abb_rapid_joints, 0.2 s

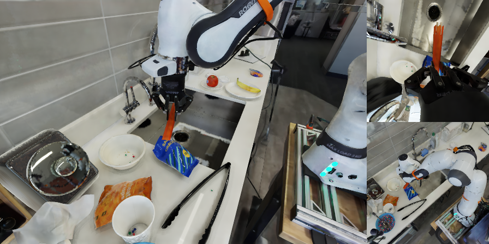R joints 14 12 7 -123 -3 137 -90, 530 203 319, 2 0 -100, -93 -37 -2, 24. Camera 272 637 677, 35 -72 -60, -88 -48 6
MoveAbsJ [13.7,12.5,7.5,-123.3,-3.0,137.1,-89.6], vmax, fine, tool0;
g_MoveTo 24.4;

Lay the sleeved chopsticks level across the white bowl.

MoveAbsJ [15.8,20.9,8.1,-113.5,-4.0,134.6,-87.2], vmax, fine, tool0;
g_MoveTo 13.5;
